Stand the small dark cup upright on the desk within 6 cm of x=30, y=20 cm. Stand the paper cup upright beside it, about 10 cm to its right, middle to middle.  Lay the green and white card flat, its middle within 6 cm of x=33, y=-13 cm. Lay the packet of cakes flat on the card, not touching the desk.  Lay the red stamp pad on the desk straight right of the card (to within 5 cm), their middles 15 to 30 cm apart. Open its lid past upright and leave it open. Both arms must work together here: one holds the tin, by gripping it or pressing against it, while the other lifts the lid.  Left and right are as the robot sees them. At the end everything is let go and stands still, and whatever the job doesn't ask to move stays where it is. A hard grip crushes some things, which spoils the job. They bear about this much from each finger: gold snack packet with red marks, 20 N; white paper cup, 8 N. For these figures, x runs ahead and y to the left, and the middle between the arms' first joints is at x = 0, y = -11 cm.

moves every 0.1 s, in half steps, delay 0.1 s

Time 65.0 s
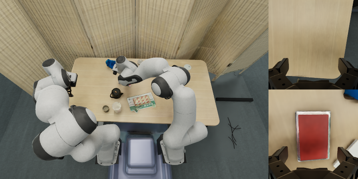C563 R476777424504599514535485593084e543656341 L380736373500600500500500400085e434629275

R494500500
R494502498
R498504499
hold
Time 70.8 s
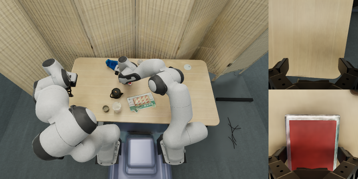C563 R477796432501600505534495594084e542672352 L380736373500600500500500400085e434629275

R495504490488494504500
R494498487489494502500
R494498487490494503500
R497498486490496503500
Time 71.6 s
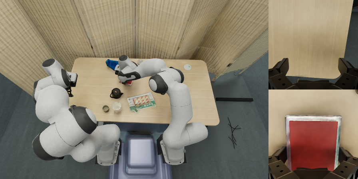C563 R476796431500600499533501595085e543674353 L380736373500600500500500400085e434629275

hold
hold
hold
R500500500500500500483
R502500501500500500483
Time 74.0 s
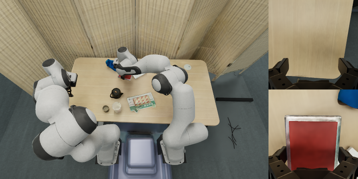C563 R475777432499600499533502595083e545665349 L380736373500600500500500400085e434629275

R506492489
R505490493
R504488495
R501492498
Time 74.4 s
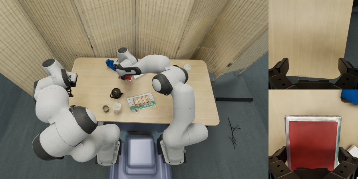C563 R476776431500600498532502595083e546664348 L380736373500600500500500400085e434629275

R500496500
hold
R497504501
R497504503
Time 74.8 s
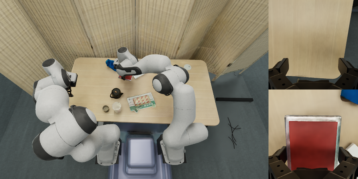C563 R477775430500600499532501595083e546663347 L380736373500600500500500400085e434629275

R497504503
R496502505
R497502503
R497502503
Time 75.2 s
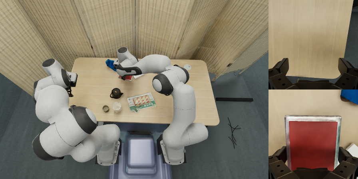C563 R477776431500600499532501595083e546663347 L380736373500600500500500400085e434629275

R497504501
R497504501
R497504501
R497504501
R497504501
R497502501
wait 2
R511500493502534501490
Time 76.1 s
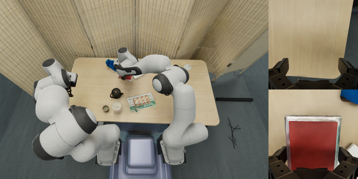C563 R476776431500600499533501595083e546663348 L380736373500600500500500400085e434629275

R527500484500568500490
R549500471501594498490
R569496461501606496490
R587488449502610494490
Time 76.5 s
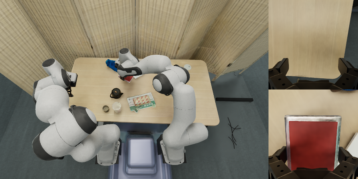C563 R479778429497600498567503574083e547661346 L380736373500600500500500400085e434629275

R600482436502612494490
R610478427502614494490
R618476422502614494490
R622476417502616494490
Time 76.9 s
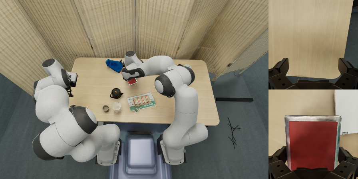C563 R492779422498600499597503525083e549653340 L380736373500600500500500400085e434629275

R621478414501616496490
R619478414501616496490
R616480415501614496490
R614480416501614496490
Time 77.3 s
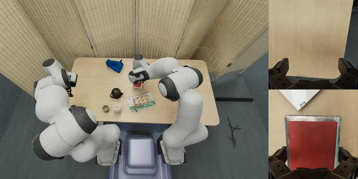C563 R506778413498600499596501473083e552645332 L380736373500600500500500400085e434629275

R611480417503614497490
R609480416503616499490
R609480418503616499490
R609480418503616499490
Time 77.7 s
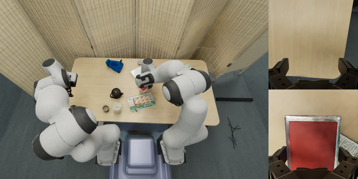C563 R524778402499600499558500419083e555638322 L380736373500600500500500400085e434629275

R606480420503614499490
R604482419503614499490
R602482418503614499490
R600484419502614501490
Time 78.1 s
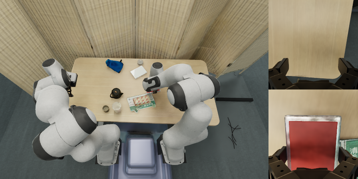C563 R541778393500600499503499400083e559634314 L380736373500600500500500400085e434629275

R600484419502616501490
R598484423504616501490
R600484426504616501490
R589486430504614501490
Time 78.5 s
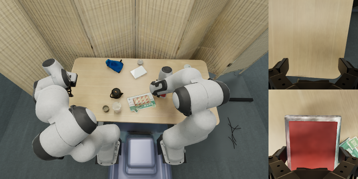C563 R555778383500600499446500416083e563631306 L380736373500600500500500400085e434629275

R580486438502614501490
R562498448502604501490
R547510458503596499490
R530538470503564499490
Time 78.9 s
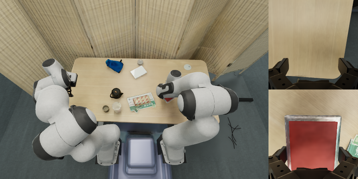C563 R565778376500600499412499452083e566630301 L380736373500600500500500400085e434629275

R516562478503534499490
R509578488500514500490
R505590493498506499490
R503582497
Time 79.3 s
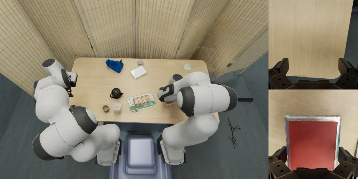C563 R568786373500600501404500473083e566631307 L380736373500600500500500400085e434629275

R502570501
R502552507
R502538511
R504524512
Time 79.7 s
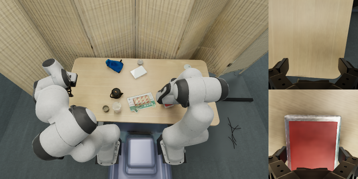C563 R568793372500600500403500474083e565635316 L380736373500600500500500400085e434629275

R507514511
R507508509
R505506508
R505504508500496500514
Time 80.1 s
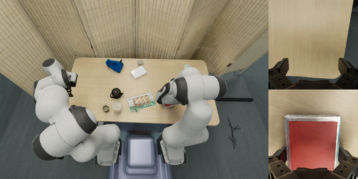C563 R568795372500600500403500474083e565636319 L380736373500600500500500400085e434629275

R504504508
R504504506
R503504503
R502504501
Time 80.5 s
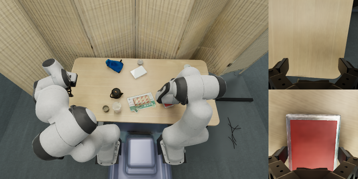C563 R568795373500600500404500473085e565636320 L380736373500600500500500400085e434629275

R503504499
hold
hold
hold
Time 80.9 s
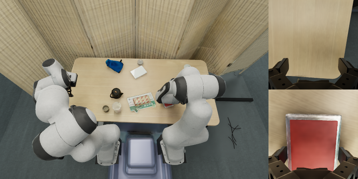C563 R568796373500600500404500472085e565637320 L380736373500600500500500400085e434629275

hold
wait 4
R500492500 L554508505501502498475
R500484500 L607518509499504496475
R498476499 L658526511498506493479
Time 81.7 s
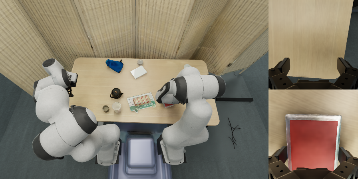C563 R569796373500600500404500473085e565636320 L383736374501600499499499400072e435629275

R496466499 L686530510498506493488
R495456496 L693530507498506493500
R492448493 L688528503500504494500
R491440488 L682528503502504494500
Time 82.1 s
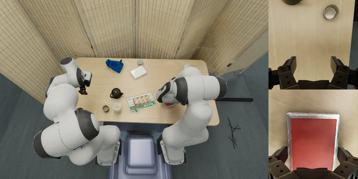C563 R570793375500600502404501473085e565635317 L411741377505600496493496400060e436629274

R491434484 L680530504503502492500
R492434482497500501460 L676530507505502493500
R494436481497498501460 L676532509505502493500
R505450487495470509460 L675534511505502493500
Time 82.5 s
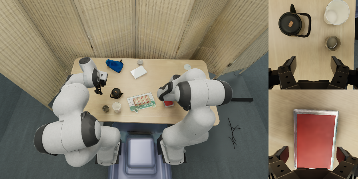C563 R570785377500600502404500471072e566632310 L439744378510599495488496401060e437629274

R517464494495442515468 L674538514502502494500
R527478501496418522478 L673540516502504494500
R534486512497404526487 L672542518502504494500
R536488519500396530500 L673540523502502494500
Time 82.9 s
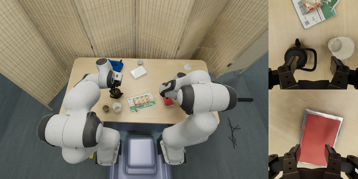C563 R573782377494600501414495450041e568631306 L462748379513599494484497401060e439628279

R536492524503390533500 L675538528500502494500
R533496525507388534500 L676538530500502494500
R530500524510388536500 L679540534500502494500
R523502523514388537500 L679542534501502492500
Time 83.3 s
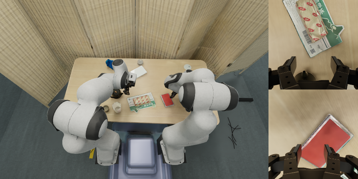C563 R580780380480598498453488412040e570632309 L491753380517598494479497402060e445628290

R518502521516390538500 L681542534499504491500
R514502520520394539500 L683542535499504491500
R510502519522398540500 L685542536499502491500
R502500513515430529500 L688542534501502492500
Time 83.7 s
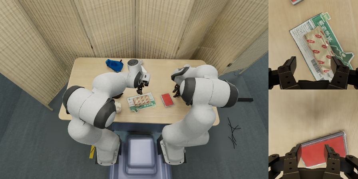C563 R584781382467594493507495400040e573634314 L517757382521597492474498404060e453631303

R492500510508460520500 L689542535501502492500
R483498506502480511500 L663570532500502489500
R478494503499488508500 L638598531502502490500
R477492500497494508500 L595612526501502492500
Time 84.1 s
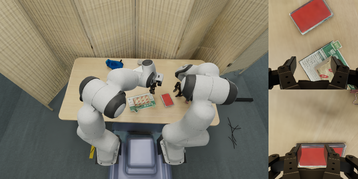C563 R586782383463593492523501403040e575636317 L542764385525596491469499405060e463638316

R479492499497496508500 L566614522499502491500
R485492499498498506500 L542578520501500492500
R494494500 L527542519503500492500
R498496499 L520512516504500495500
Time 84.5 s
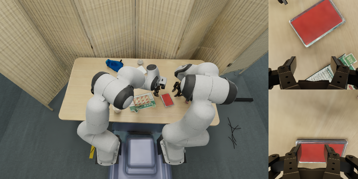C563 R583781384461591490525500403040e574636318 L548779386526596489469498405060e470645326

L516494514504500495500
L513492511504500495500
L510494508
L507498505
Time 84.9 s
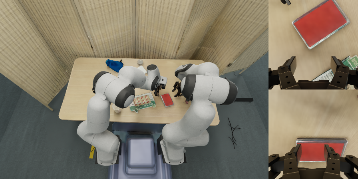C563 R584781383460591490525500403040e575636318 L550778387528596490469499405060e471646327

hold
hold
hold
L498504499
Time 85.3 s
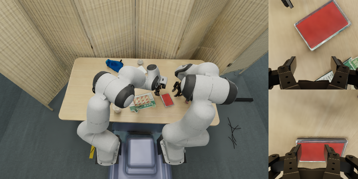C563 R583781384460591490525500403040e575636318 L550778388529595490469500405060e470646327

L499504497
hold
hold
hold
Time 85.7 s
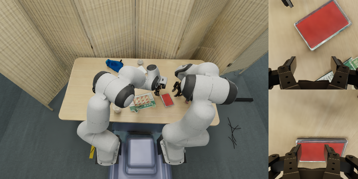C563 R583781384460591490525500403040e575636318 L550779388529595490469500405060e471646328

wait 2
R504516501 L508520496
R505534504 L515540495
R507534505 L515540495
R511546506499496497500 L519546494499498502500
R513550511 L522544497
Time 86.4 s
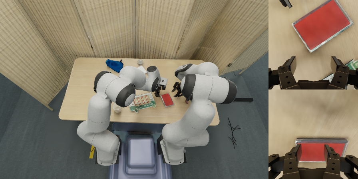C563 R583783383459591490525500403040e575637319 L551784386529595490469500405060e472648330

R513548516 L525538501
R512548515 L525534503
R510544514 L523530506
R508538514 L521526508
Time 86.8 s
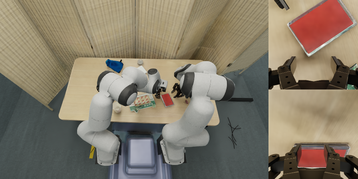C563 R583787383459591489526500403040e575639323 L553789385529595490469500405060e474651332

R505534510 L518522509
R503532510 L516520508
R503526510 L514514507
R501524509 L512516507
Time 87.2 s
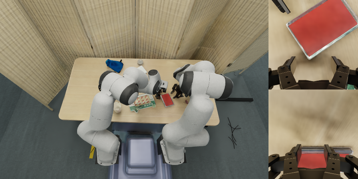C563 R582790383459591489526500403040e575640325 L554792385529595490469499405060e475653334

R502522507 L512516507
R504520508 L512514507
R506518507 L512510507
R508516507 L512506507
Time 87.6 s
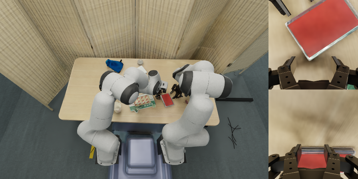C563 R581791383459590489526500403040e575641326 L554793385529595490469499405060e476654334

R508516507 L511502506
R507514505 L511502506
R505510504 L507502505
R502506505 L502502505
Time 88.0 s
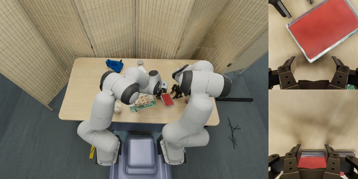C563 R582793384460591489526500403040e575641327 L555793386529595490469500405060e477655335

R501502504 L499502504
hold
hold
hold
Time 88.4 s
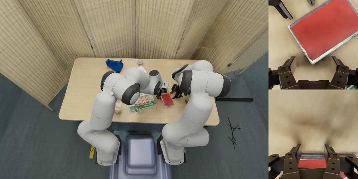C563 R582793384461591489526500403040e576642328 L556794386529595491470500405060e477655334

hold
hold
hold
hold
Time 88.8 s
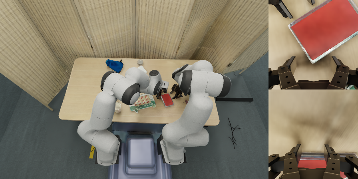C563 R582793384461591489526500403040e576642328 L555794386528595491470500405060e477655334

hold
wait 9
L500498500501500498466
L500498500501500498466
L500498500501500498470
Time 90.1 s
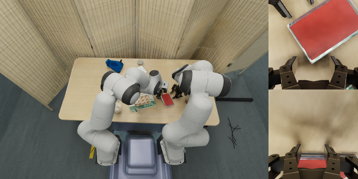C563 R582793384461591489526500403040e576642328 L555794386528595491470500405051e477655335

L500498500501500498480
L500498500501500498489
hold
hold
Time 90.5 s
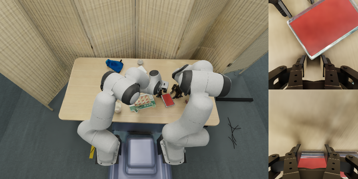C563 R582793384461591489526500403040e576642328 L555794386528595491470500405026e477655335

hold
hold
hold
hold
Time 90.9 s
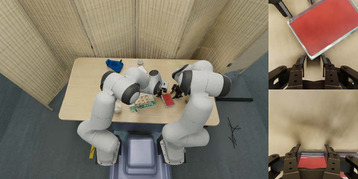C563 R582793384461591489526500403040e576642328 L555794386529595490470499405026e477655335

hold
hold
hold
hold
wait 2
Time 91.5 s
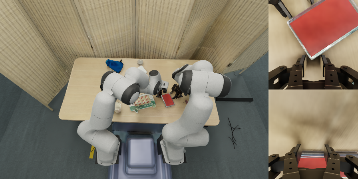C563 R582793384461591490526500403040e576642328 L555794386529595491469500405026e477655335

R494498498
R491498497
R492498497
R492500497
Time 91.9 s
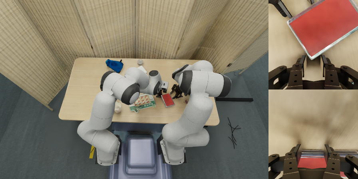C563 R582793384461591490526500403040e576641328 L555794386529595491469500405026e477655335

R492500499
R492502499
R492502499
R492502499
R494502500
R494502500
R494502500
R492502499
R490502498
R486502497
R486500497
R485498499 L504500501
R485494499 L506500502
R487490502 L506500502
R487486502 L506500502
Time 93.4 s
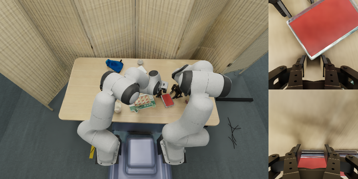C563 R582792384461591490526500403040e575641327 L555794386529595491469500405026e477655335

R484482503 L508500503
R484478503 L508500503
R484474503 L508500501
R483472500497502503500 L508500501
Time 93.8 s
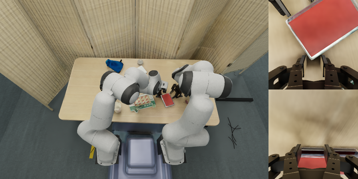C563 R581791384461591491526502404040e575640326 L554794386529595491470500405026e477655335

R484470498495502502500 L509500499
R482470498494502504500 L511500500
R482470496492502504500 L511500498
R484478496492502504500 L511500498
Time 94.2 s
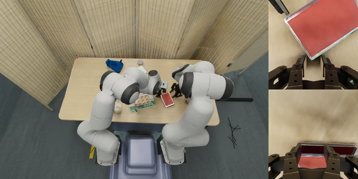C563 R580787385460591491527503404040e575638323 L554794387529595491470500405026e476655335

R487484495493502502500 L512500496
R489492496493502502500 L512500496
R491496497493502502500 L512500496
R491498497493502502500 L512500496
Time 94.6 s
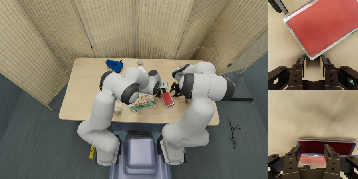C563 R579785385459591491527503404040e574637321 L554794387529595491470500405026e476655335

R492498497494502500500 L512500496
R492498497494502500500 L512500496
R492498497494502500500 L512500496
R489490496493502502500 L512498496
R485484495493502502500 L512496496
R479476492492502504500 L512496496
R476472491492502504500 L512496496
R473470492492502504500 L514496497
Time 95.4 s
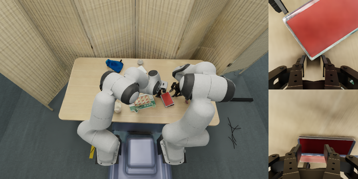C563 R578783384458590491527503404040e574637319 L554794387529595491470500405026e476655335

R471470492492502504500 L514496497
R467472490490502503500 L514494497
R466474490490502503500 L514494497
R464476489492502504500 L513494498
